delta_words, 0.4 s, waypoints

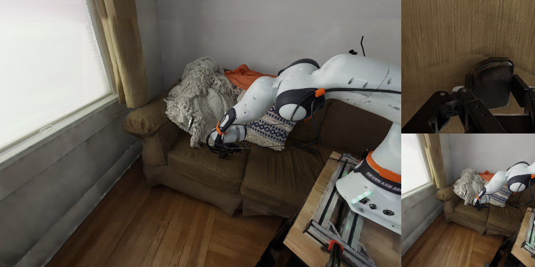R 205 760 786, 2 100 8, -94 -1 34, 51. Camera 795, 4 60 80, 100 -6 0

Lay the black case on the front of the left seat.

R left 5 down 17 away 1 cw 1 tipright 1 close 40
